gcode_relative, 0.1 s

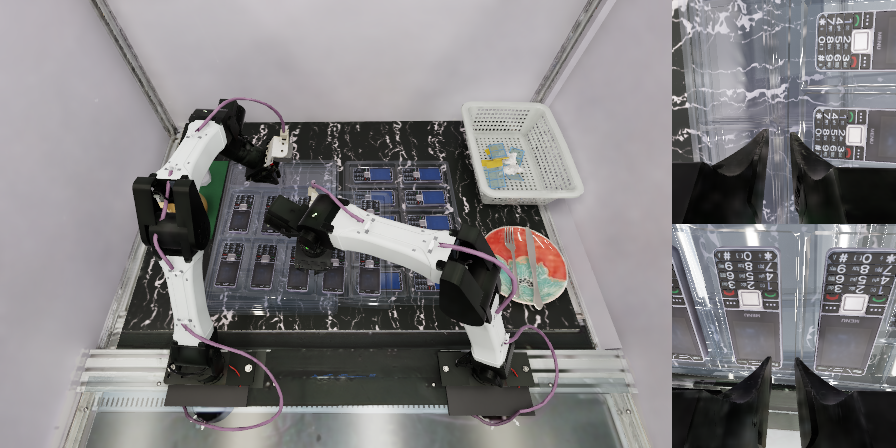R 202 80 116, 28 11 -95, -5 -99 -13, 16. L 457 182 121, 8 -68 -73, -99 4 -15, 15. Camera -122 9 856, 51 2 -86, 1 -100 -2

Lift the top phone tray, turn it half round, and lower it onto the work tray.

T1 G91 G1 X0.0 Y0.0 Z-2.9 A-0.4 B0.0 C0.0 S14.9
T2 G91 G1 X0.2 Y0.3 Z-2.1 A-0.1 B0.3 C0.0 S15.2
